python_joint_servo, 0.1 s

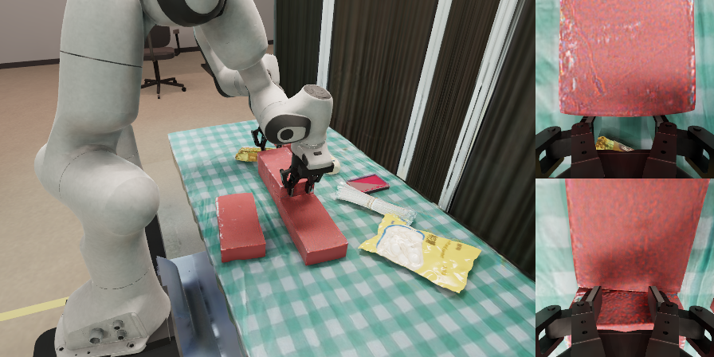R joints 32 19 -8 -132 31 153 44, 488 -22 73, 0 20 -98, -100 4 1, 45. L joints -10 17 12 -134 -33 145 76, 498 234 71, -2 -26 -97, -100 3 2, 45. Camera 98 -792 654, 30 79 -53, 94 -35 0
right.servo_j([0.559, 0.340, -0.138, -2.303, 0.541, 2.673, 0.772])
right.gripper.move(0.045)
left.servo_j([-0.179, 0.300, 0.207, -2.347, -0.578, 2.534, 1.325])
left.gripper.move(0.045)

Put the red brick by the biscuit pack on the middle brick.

right.servo_j([0.527, 0.344, -0.098, -2.281, 0.608, 2.662, 0.711])
left.servo_j([-0.181, 0.291, 0.196, -2.355, -0.598, 2.548, 1.334])
